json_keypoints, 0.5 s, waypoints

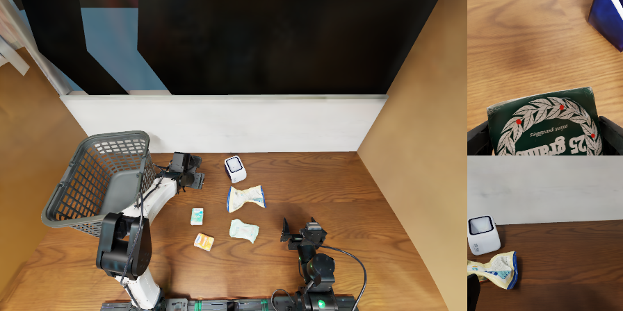R 243 -250 193, 100 -1 -6, -1 -100 -1, 98. L 463 155 157, 58 -19 -79, -29 -96 2, 66. Camera -40 -1 871, 67 -2 -74, -2 -100 1
{"right": {"points": [123.1, -249.4, 200.2, 243.4, -191.7, 193.6, 242.3, -309.3, 192.9]}, "left": {"points": [394.0, 178.3, 252.4, 450.7, 114.0, 158.1, 475.8, 196.2, 156.3]}}

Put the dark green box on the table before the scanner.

{"right": {"points": [123.1, -249.5, 200.4, 243.4, -191.7, 194.1, 242.3, -309.5, 193.3]}, "left": {"points": [386.9, 150.4, 172.6, 442.7, 87.9, 77.5, 466.9, 165.3, 75.5]}}
